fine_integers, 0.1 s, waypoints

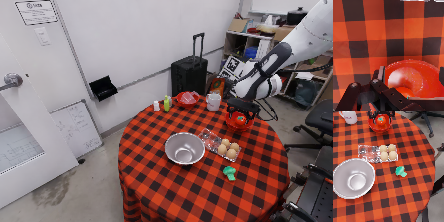R 544 -235 103, 1 2 -100, 98 20 2, 79. Camera 285 512 733, 59 -52 -61, -69 -73 -4
54423,-23532,10339,19834,24356,333,7898

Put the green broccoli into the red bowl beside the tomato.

48729,-13981,11756,17227,26304,70,7830
